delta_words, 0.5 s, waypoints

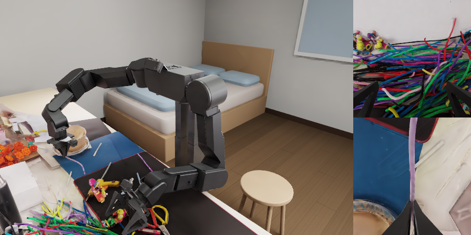R -531 640 993, 1 100 -3, -52 -2 -85, 3. L -187 614 569, -67 38 -63, -68 1 73, 99. Camera 730, 0 41 91, 100 0 0

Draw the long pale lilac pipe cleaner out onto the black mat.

R right 140 down 12 away 45 tipright 2 close 3 L left 2 up 1 away 1
